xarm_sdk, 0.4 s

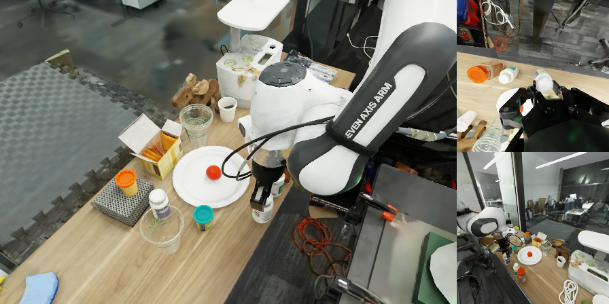R 429 57 114, 0 0 -100, -17 99 0, 41. Camera 295 430 723, 34 -56 -75, -86 -52 0
arm.set_servo_cartesian([429.1, 56.6, 113.8, 179.9, 0.0, -170.2])
arm.set_gripper_position(416)

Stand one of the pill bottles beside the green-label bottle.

arm.set_servo_cartesian([427.6, 56.0, 117.0, 179.9, 0.0, -169.8])
arm.set_gripper_position(3)
